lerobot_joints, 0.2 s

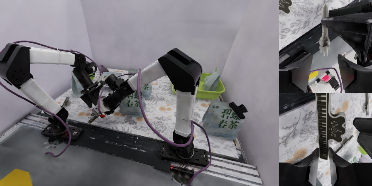R joints 68 97 57 -9 -18 -92, 144 111 85, -6 68 -73, 24 72 65, 19. L joints -18 74 52 -69 35 2, 119 165 125, -20 -54 -82, -26 -78 57, 54. Camera -365 -186 576, 80 17 -57, 20 -98 -1
{"right_j1.pos": 68.2, "right_j2.pos": 97.0, "right_j3.pos": 56.8, "right_j4.pos": -9.3, "right_j5.pos": -18.3, "right_j6.pos": -91.9, "right_grip.pos": 20, "left_j1.pos": -18.1, "left_j2.pos": 74.5, "left_j3.pos": 51.6, "left_j4.pos": -69.0, "left_j5.pos": 35.0, "left_j6.pos": 1.6, "left_grip.pos": 58}

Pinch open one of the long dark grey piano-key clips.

{"right_j1.pos": 68.2, "right_j2.pos": 96.7, "right_j3.pos": 59.0, "right_j4.pos": -8.4, "right_j5.pos": -17.9, "right_j6.pos": -90.7, "right_grip.pos": 0, "left_j1.pos": -18.5, "left_j2.pos": 74.4, "left_j3.pos": 51.8, "left_j4.pos": -68.9, "left_j5.pos": 34.4, "left_j6.pos": 1.3, "left_grip.pos": 51}
